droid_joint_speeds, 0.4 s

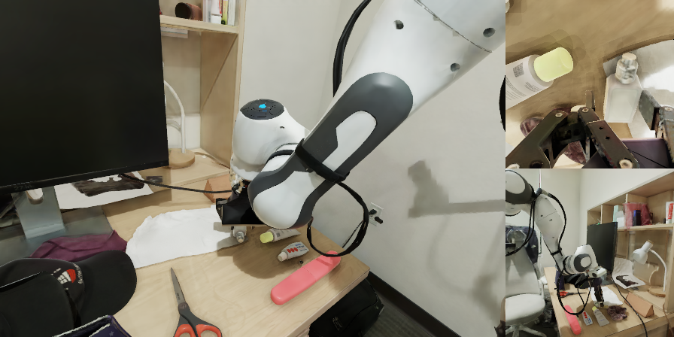R joints 23 36 -20 -114 -11 162 58, 665 14 30, 25 -22 -94, 64 77 -1, 48. Camera 314 406 440, 59 -68 -43, -73 -68 9

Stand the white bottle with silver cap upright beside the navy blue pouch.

[0.00, 0.01, 0.00, 0.00, 0.00, 0.01, 0.01, 0.46]
